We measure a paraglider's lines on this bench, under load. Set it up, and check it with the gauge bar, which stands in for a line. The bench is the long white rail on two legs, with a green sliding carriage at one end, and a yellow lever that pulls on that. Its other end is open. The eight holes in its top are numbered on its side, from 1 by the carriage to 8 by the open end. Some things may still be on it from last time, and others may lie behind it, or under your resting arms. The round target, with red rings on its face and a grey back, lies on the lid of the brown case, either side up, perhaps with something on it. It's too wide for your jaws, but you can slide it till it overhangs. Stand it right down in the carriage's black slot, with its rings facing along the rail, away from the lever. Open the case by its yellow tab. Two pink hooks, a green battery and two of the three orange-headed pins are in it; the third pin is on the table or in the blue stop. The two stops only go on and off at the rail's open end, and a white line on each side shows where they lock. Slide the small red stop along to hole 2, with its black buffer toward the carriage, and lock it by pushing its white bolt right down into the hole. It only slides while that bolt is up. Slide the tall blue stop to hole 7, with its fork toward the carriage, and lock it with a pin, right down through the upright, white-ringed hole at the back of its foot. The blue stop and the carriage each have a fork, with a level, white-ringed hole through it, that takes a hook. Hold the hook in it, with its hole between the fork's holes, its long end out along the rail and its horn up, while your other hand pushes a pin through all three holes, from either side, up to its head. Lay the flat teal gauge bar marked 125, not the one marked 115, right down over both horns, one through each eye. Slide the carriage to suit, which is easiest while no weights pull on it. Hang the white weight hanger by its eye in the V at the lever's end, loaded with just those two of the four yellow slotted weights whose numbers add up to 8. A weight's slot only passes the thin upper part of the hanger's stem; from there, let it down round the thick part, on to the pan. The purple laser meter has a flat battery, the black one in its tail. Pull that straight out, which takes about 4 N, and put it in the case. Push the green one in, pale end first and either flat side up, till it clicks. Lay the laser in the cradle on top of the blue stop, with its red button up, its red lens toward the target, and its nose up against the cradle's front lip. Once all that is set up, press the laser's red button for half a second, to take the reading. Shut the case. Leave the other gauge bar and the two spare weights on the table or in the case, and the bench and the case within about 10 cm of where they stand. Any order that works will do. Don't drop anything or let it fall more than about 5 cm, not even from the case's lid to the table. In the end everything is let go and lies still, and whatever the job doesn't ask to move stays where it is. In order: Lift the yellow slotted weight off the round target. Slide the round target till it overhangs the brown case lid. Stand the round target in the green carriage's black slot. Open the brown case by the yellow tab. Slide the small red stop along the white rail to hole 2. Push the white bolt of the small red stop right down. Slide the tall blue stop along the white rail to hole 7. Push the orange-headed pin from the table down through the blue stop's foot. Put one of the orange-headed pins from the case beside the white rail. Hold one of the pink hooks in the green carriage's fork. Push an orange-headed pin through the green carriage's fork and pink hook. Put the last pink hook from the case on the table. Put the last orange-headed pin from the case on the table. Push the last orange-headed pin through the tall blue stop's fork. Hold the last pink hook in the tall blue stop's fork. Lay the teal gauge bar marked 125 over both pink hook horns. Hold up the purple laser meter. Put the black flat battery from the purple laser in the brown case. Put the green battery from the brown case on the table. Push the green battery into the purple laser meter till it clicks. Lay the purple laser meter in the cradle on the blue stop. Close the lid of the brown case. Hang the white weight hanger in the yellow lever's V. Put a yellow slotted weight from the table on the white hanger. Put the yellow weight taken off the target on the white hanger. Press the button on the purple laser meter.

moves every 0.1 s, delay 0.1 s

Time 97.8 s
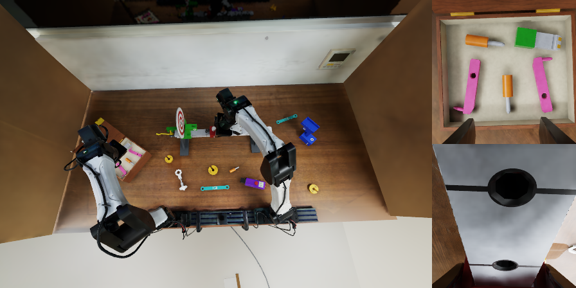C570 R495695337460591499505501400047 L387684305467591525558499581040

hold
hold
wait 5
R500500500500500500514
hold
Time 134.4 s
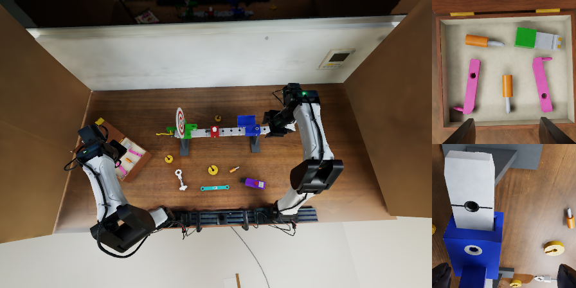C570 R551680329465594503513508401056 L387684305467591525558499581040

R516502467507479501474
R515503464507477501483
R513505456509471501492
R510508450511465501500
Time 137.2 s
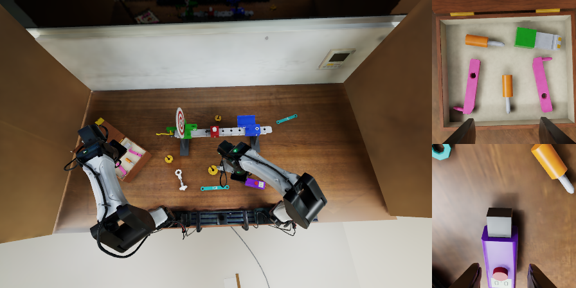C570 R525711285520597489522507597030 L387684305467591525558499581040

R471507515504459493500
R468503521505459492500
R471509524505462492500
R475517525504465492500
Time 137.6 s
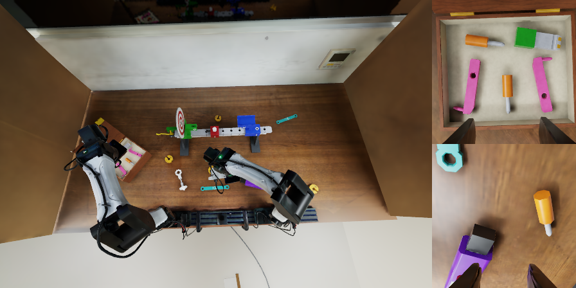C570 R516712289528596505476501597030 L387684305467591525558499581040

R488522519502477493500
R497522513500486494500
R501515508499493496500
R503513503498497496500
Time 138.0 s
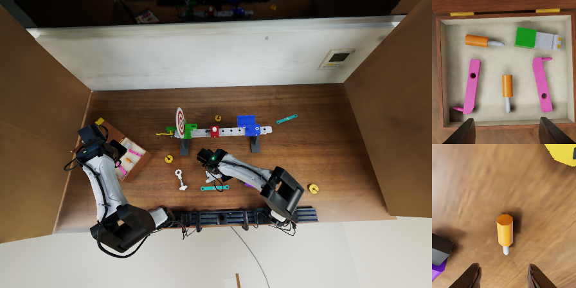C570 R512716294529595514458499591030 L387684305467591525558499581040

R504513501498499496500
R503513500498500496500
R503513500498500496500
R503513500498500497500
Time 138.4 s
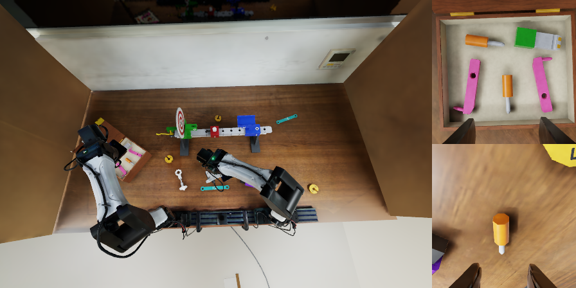C570 R513716294530594514457500590030 L387684305467591525558499581040

R502510500
R502505500
R501503500
hold
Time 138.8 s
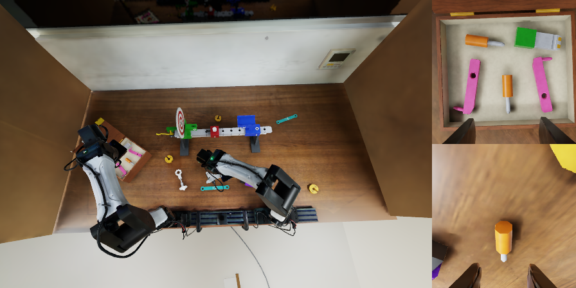C570 R513719294532594513457502590030 L387684305467591525558499581040

hold
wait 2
R503509500
R504516500
R506517499
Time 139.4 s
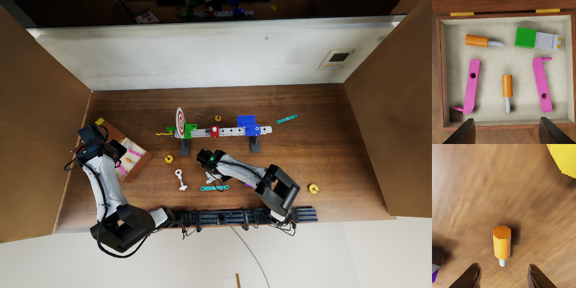C570 R513721294531594514457501590030 L387684305467591525558499581040

R506515500
R505512502
R505510502
R504506501
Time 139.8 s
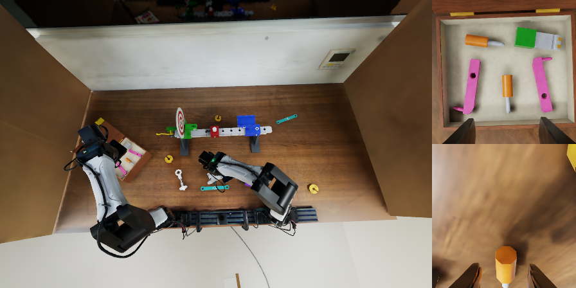C570 R514726294531594513457502590030 L387684305467591525558499581040

R503505501
R502506502
R503508503
R505508502
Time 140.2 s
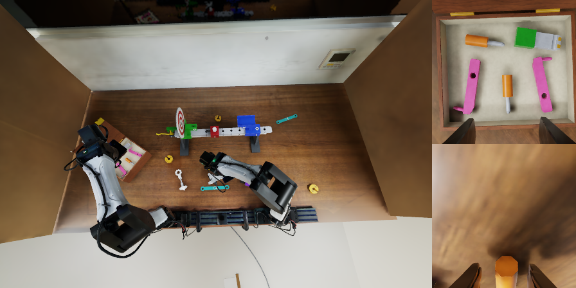C570 R515729294531594513457502590030 L387684305467591525558499581040

R504506502
R503503501
R503502501
R503502501
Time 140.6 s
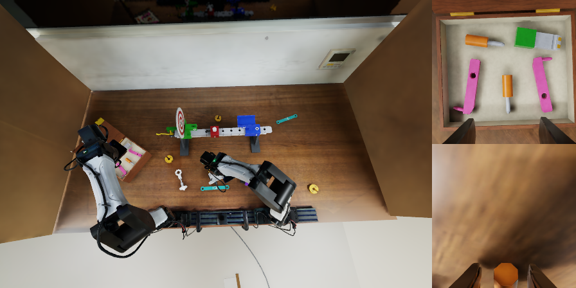C570 R515729294531594513456502590030 L387684305467591525558499581040

R503502501
R503503501
R503502501
R503502501
R503503501
R503502501500501499476
R503502501500501499476
R501502502501501500491
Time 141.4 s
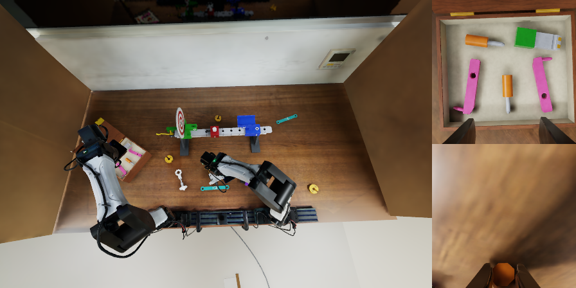C570 R516729294532594513456503590014 L387684305467591525558499581040

R501502503501501500492
R501502503501501500492
R501502503501501500492
R501502503
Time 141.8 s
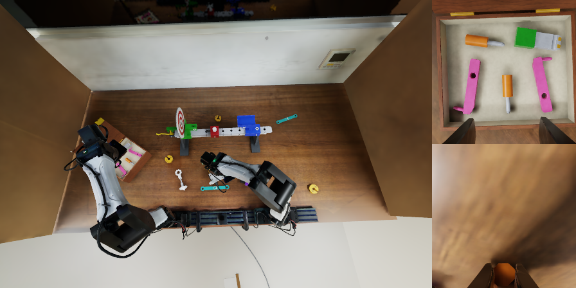C570 R516729294532594513456503590014 L387684305467591525558499581040

R501502503
R501503503
R501502503
R501502503
R501503503
R501502503
R501502503
R501496503
R501490503
R505471506501504506490
R508452511502507512490
R513432518505512523490
R515423520505515532490
R519424519505516536490
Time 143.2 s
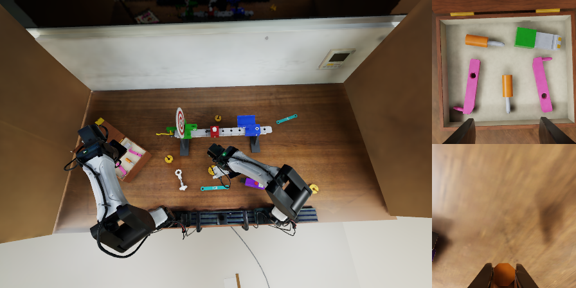C570 R523713300519597514469493595014 L387684305467591525558499581040

R520428514504515537490
R517434512505513537490
R514435513507512539490
R511436516510510540490
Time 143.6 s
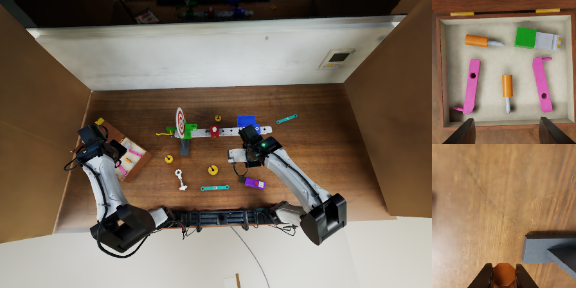C570 R535695306490598519497480598014 L387684305467591525558499581040

R509435517513509541490
R506435518516508541490
R505436517518508541490
R503440517518508541490
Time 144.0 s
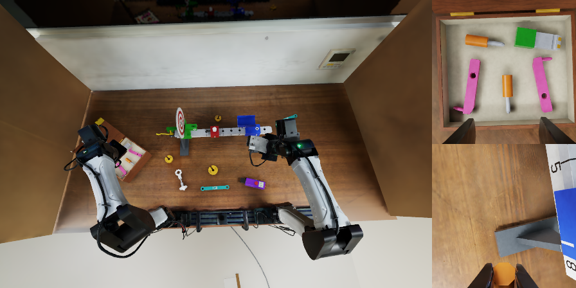C570 R544680314461584538524469592014 L387684305467591525558499581040

R502445516515508541490
R498458517509509542490
R495465521505510543490
R486482527496510544490
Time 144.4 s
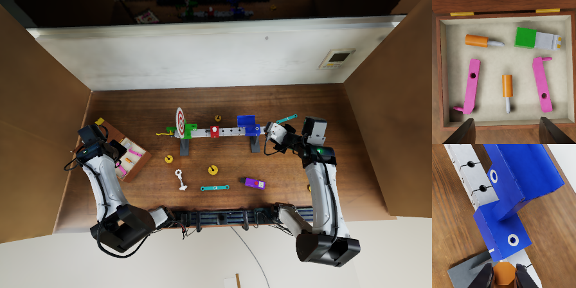C570 R549668326444556561549463579014 L387684305467591525558499581040

R480498533487509545490
R479518527481506539490
R482528518479505532490
R483522504485501522490
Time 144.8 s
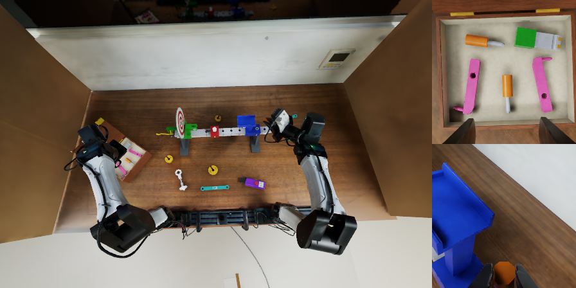C570 R547672339435537566567486573014 L387684305467591525558499581040

R486515497490499514490
R488504494494498509490
R489497495497497506490
R490494496499497505490
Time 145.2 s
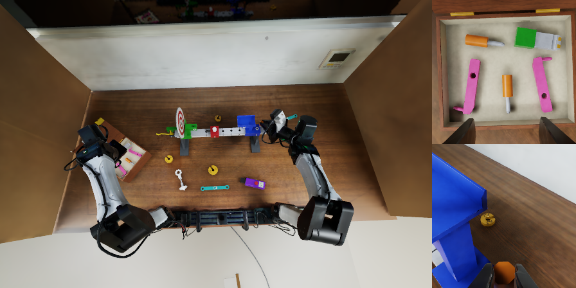C570 R545677339434536565570499572014 L387684305467591525558499581040

R490493496499496504490
R490494495499496504490
R490494495500496503490
R492494496500497503490
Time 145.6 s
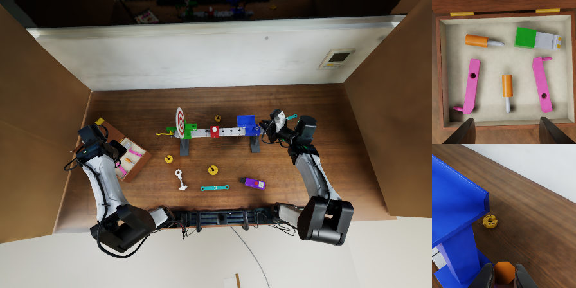C570 R544677339432535564569500573014 L387684305467591525558499581040

R495494497
R498495498
R499496499
R500496500
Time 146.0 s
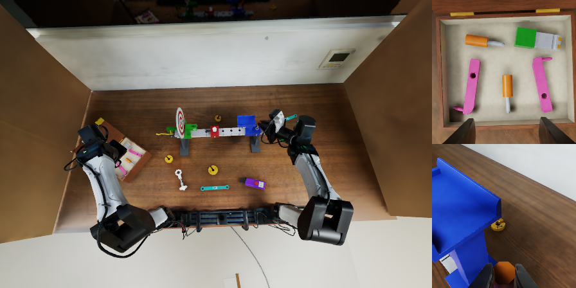C570 R543677338430534563568503574014 L387684305467591525558499581040

R500496500
R500496500
R500497500
R501497500
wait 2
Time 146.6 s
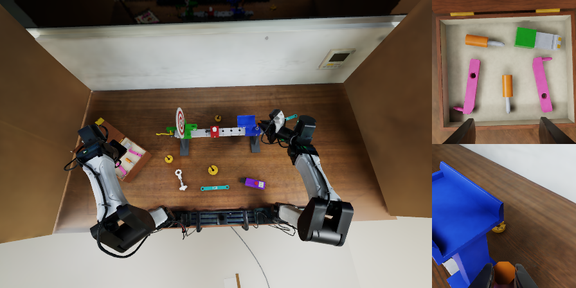C570 R543676338430534563567502574014 L387684305467591525558499581040

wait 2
R501503500500500498490
R501506500499500497490
R501507500499500497490
R501505501
R501504502
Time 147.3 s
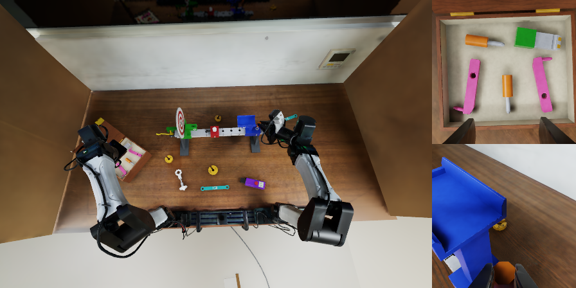C570 R543677337430535562567502574014 L387684305467591525558499581040

R501504502
R501504502
R501503501
R501502501
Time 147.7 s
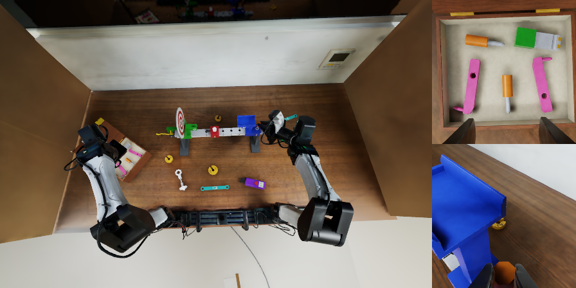C570 R543677338431536563567501574014 L387684305467591525558499581040

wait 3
R499502501
R499503501
R500505501
R500508501
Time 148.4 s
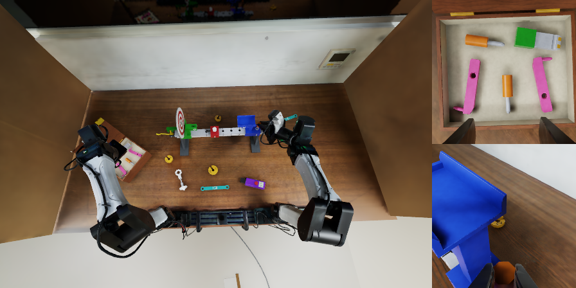C570 R543677338431536563567500574014 L387684305467591525558499581040

R500511501
R500514500
R500517498
R499518497
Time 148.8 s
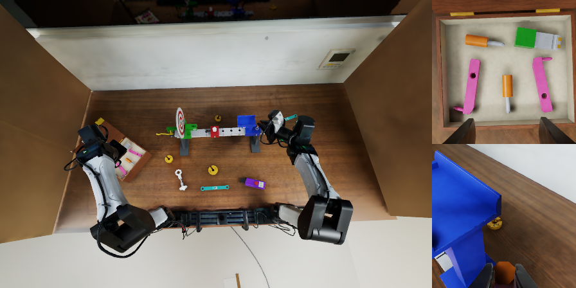C570 R543678339431535564567498574014 L387684305467591525558499581040

R499521497496500501490
R499523497495500501490
R499526496494500501490
R499529495493501501490
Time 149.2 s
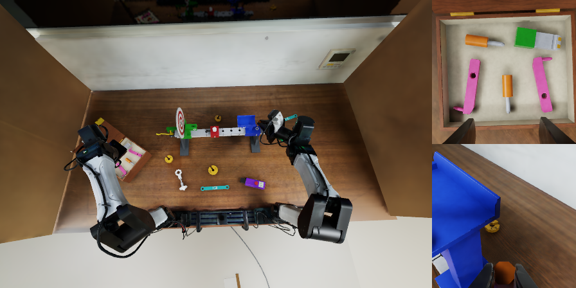C570 R543678339431533564567496574014 L387684305467591525558499581040

R500530495493501501490
R500531494491501501490
R500530494490502501490
R500530494490502501490
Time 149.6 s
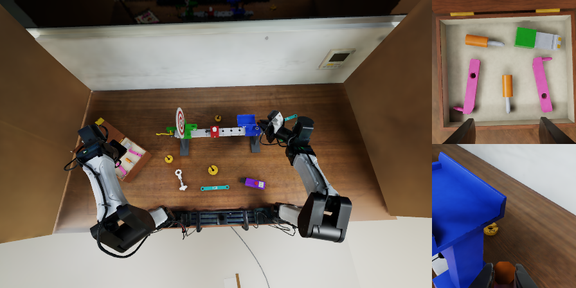C570 R543678340430531565566494575014 L387684305467591525558499581040

R501530494490502501490
R500530494490502501490
R500530494490501501490
R500530494490502501490
R500530494490502501490
R500530494489502501490
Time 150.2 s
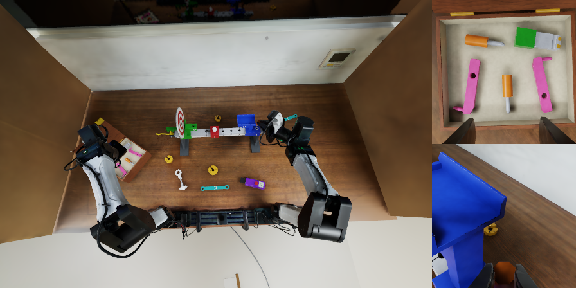C570 R543678340430531565566493575014 L387684305467591525558499581040

R500525494487501501490
R501521494485501501490
R501515494484501501490
R501510496485502501490
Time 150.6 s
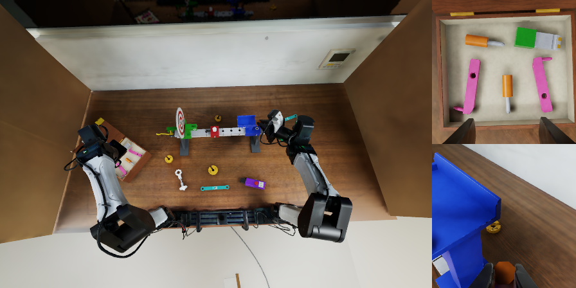C570 R543678339430535562566499575014 L387684305467591525558499581040

R502506497487502500490
R502502499489502500490
R502498502494501500490
R501499501497500500490
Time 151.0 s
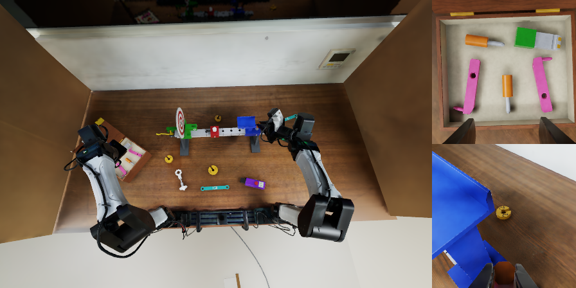C570 R543678338431542558567509574014 L387684305467591525558499581040

hold
hold
hold
R498501499505500500490
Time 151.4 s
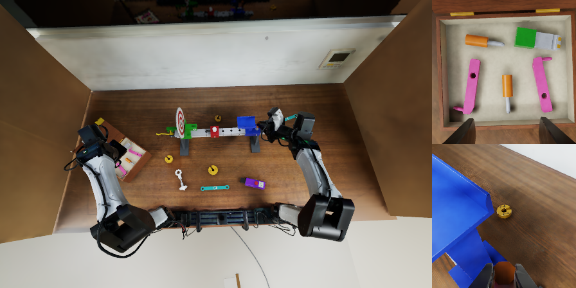C570 R543678338431543558567509574013 L387684305467591525558499581040

R496501498511500499490
R495504495509500500490
R496505492503500500490
R498504493
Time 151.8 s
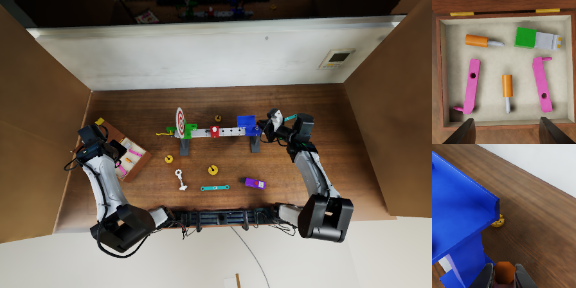C570 R542678339431538562567500575013 L387684305467591525558499581040

R498504494
R498504494
R498504494
R499504496
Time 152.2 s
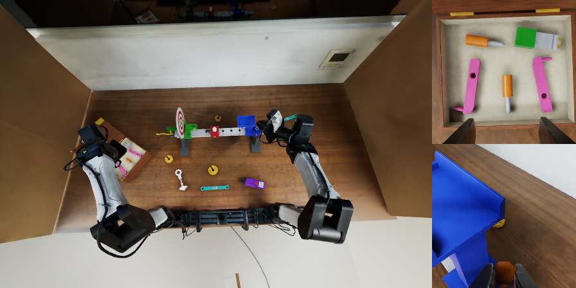C570 R542678338431537562567499575013 L387684305467591525558499581040

R500504498
R500504499
R500504499
R500504499
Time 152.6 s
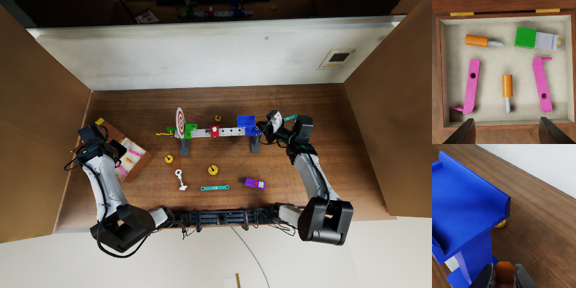C570 R542678338431537562567500574013 L387684305467591525558499581040

R500504499
R500504499
R500503500
hold
R499497501
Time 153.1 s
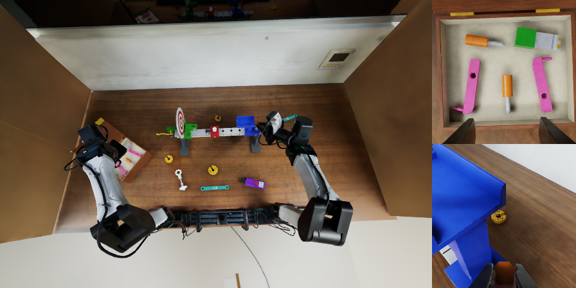C570 R542679337432538562568500574013 L387684305467591525558499581040

R499497501
R499497501
R499497501
R499497501
R499497501
R499496501
R499495501
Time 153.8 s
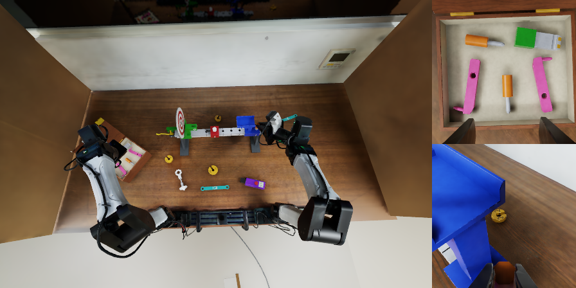C570 R542680337432539562567501574013 L387684305467591525558499581040

R499495500
R499495500
R499495500
R499497500
R500498500
R500502500
R500505501
R500508500
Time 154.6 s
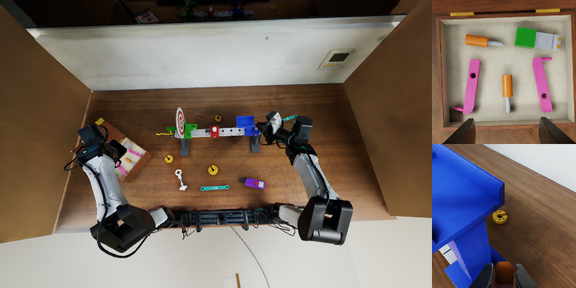C570 R541679337431538562567501574013 L387684305467591525558499581040

R502512500
R502515499
R503518499
R504521499498503499490
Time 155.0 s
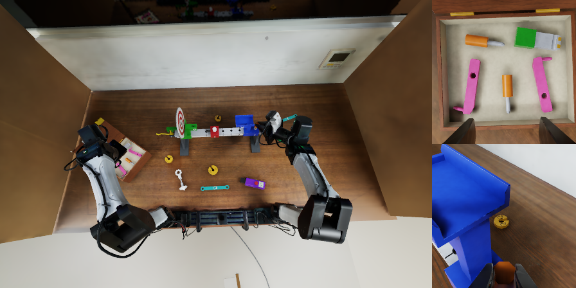C570 R541679338429536561565500576013 L387684305467591525558499581040

R500500500500500500490
R500500500500500500490
hold
R501499502
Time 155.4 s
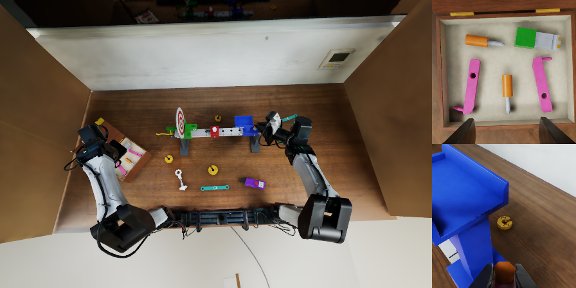C570 R540679337428535560564501577013 L387684305467591525558499581040

R502499502
R501499502
R501494502
R502490502
R500492503500501498490
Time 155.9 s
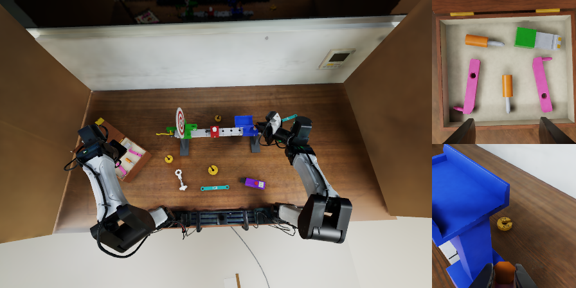C570 R540679337428534560564500577013 L387684305467591525558499581040

R499496502499501497490
R500498502499501497490
R502499502500502497490
R503499503502502497490
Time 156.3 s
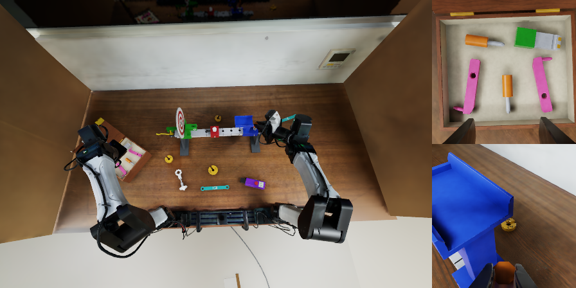C570 R539677337427536558563502578013 L387684305467591525558499581040

R503501503501502497490
R503501503501502497490
R503500502501502498490
R502500502
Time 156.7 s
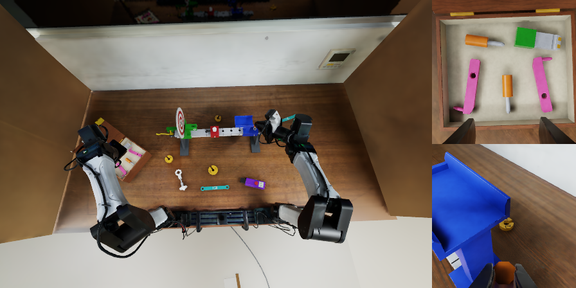C570 R540677338428537559564501577013 L387684305467591525558499581040

hold
hold
hold
hold
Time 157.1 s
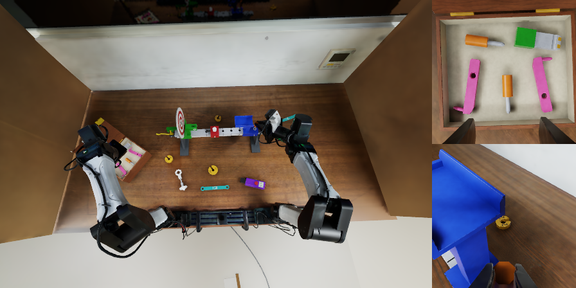C570 R540678338429537560565500576013 L387684305467591525558499581040

R500500499
R500501499
R500504499
R500507499
R500511498
R500516496497500500490
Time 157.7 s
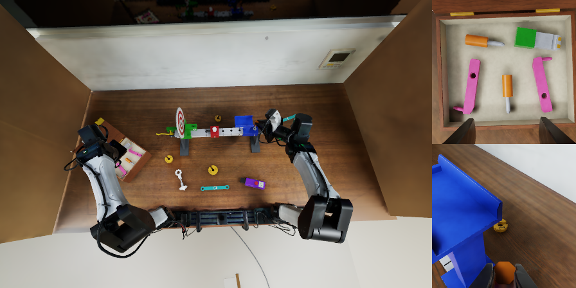C570 R540676339429536561565498576013 L387684305467591525558499581040

R500520495496500500490
R500523495495500500490
R500524495495500500490
R500525495494500500490
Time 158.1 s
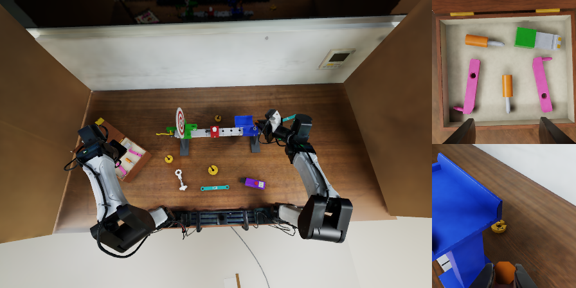C570 R540677339429535561565497576013 L387684305467591525558499581040

R500526495494500500490
R500528495494500500490
R500529494493500500490
R500530493492500500490
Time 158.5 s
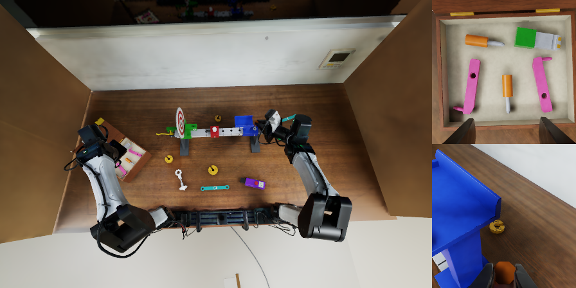C570 R540678339429534562564495576013 L387684305467591525558499581040

R501529493492501500490
R501529493491501500490
R501529493491501500490
R501529493491501500490
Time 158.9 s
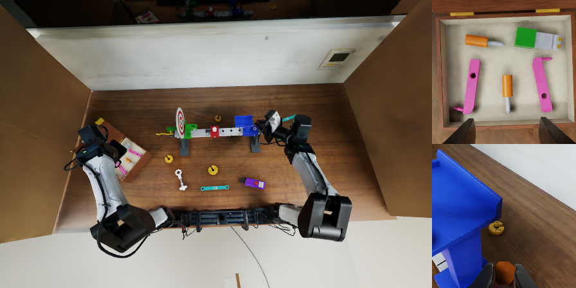C570 R540678339429534562564494577013 L387684305467591525558499581040

R501529493491501500490
R500500500500500500490
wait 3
R501502497495500500490
R502502494490500500490
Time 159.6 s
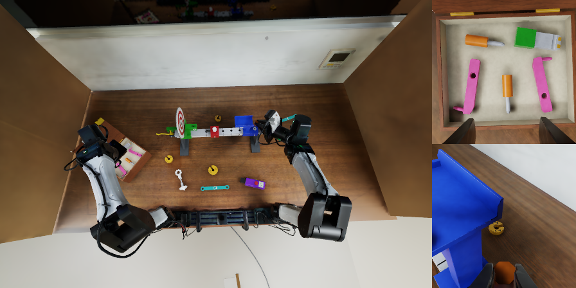C570 R540678339429534562564494577013 L387684305467591525558499581040

R502502493489500500490
R502501495494500500490
R502501497
R502498500
